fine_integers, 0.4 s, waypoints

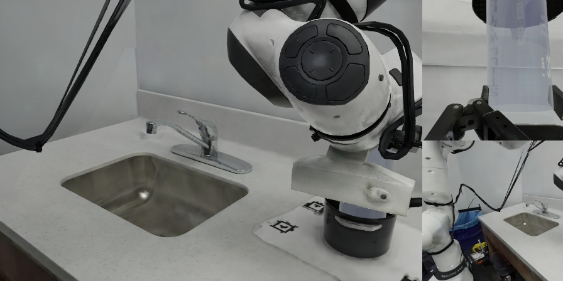R 640 -313 331, 89 7 -46, -8 100 0, 70. Camera 41 -448 530, 76 56 -33, 59 -81 0
63964,-31294,33091,-887,20460,483,7029

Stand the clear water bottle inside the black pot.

61682,-31116,33999,-999,20644,567,8780
